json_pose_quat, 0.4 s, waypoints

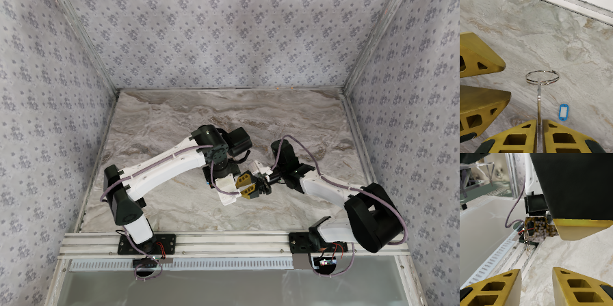R 135 -28 177, -37 92 -13, 93 36 -5, 21. L 149 18 199, -3 -13 -99, -33 94 -11, 1. Camera -177 0 947, 51 0 -86, -1 -100 -1
{"right": {"position": [0.135, -0.028, 0.177], "rotation": [0.555, -0.439, -0.611, -0.355], "gripper": 0.021}, "left": {"position": [0.149, 0.018, 0.199], "rotation": [0.028, 0.166, -0.984, 0.063], "gripper": 0.001}}

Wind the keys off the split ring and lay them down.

{"right": {"position": [0.153, -0.068, 0.194], "rotation": [0.548, -0.434, -0.611, -0.373], "gripper": 0.026}, "left": {"position": [0.150, 0.019, 0.199], "rotation": [0.041, 0.394, -0.916, 0.054], "gripper": 0.000}}
